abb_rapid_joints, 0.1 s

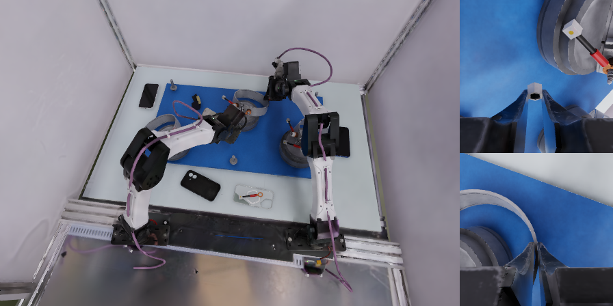R joints 7 145 124 -27 -21 6, 602 -156 59, 58 44 -69, 29 -90 -33, 5. L joints -43 118 86 -27 -20 -95, 395 -22 79, 59 -8 -80, 67 -50 55, 15. Camera -149 -25 937, 47 3 -88, 3 -100 -1
T_ROB_R: MoveAbsJ [6.9,144.6,124.0,-26.7,-21.0,6.3], vmax, fine, tool0;
T_ROB_R: g_MoveTo 4.8;
T_ROB_L: MoveAbsJ [-43.1,118.4,86.1,-27.1,-19.9,-95.0], vmax, fine, tool0;
T_ROB_L: g_MoveTo 15.3;

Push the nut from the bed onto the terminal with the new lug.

T_ROB_R: MoveAbsJ [7.3,144.5,124.0,-26.8,-20.9,6.2], vmax, fine, tool0;
T_ROB_R: g_MoveTo 0.0;
T_ROB_L: MoveAbsJ [-45.7,114.9,80.1,-11.0,-27.9,-104.3], vmax, fine, tool0;
T_ROB_L: g_MoveTo 0.0;
